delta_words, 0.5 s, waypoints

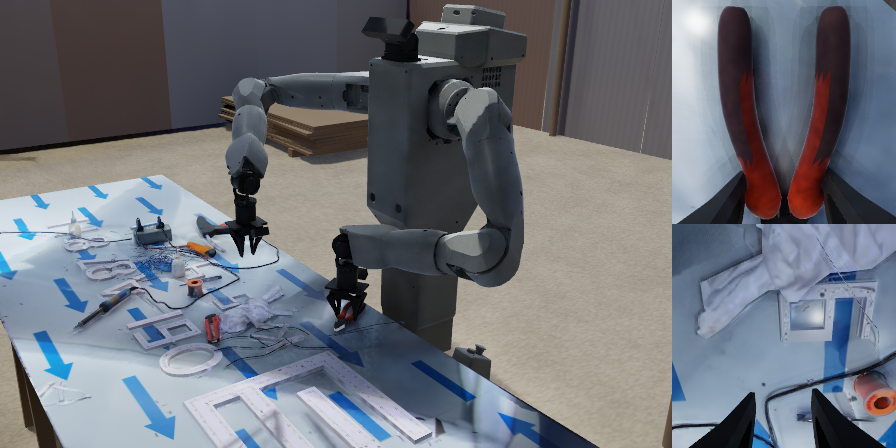R -253 736 1785, -1 100 -1, -85 -1 -53, 34. L 29 865 1646, 0 100 0, 92 0 -39, 47. Base. Head 0 54. Camera 877, 0 34 94, 100 0 0

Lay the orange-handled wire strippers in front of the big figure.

R right 0 open 1 L right 6 up 12 away 5 cw 1 tipright 1 close 46 B500500500
